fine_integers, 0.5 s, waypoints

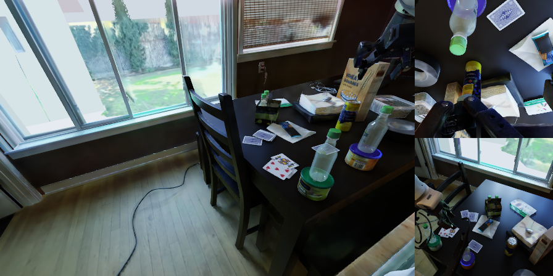R 331 -271 324, 29 -36 -89, 74 68 -3, 67. Camera 84 342 462, 78 -31 -54, -41 -91 -8
33099,-27127,32389,10772,24736,-2993,6662

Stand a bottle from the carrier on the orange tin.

33790,-26227,33207,10848,24659,-2644,6624
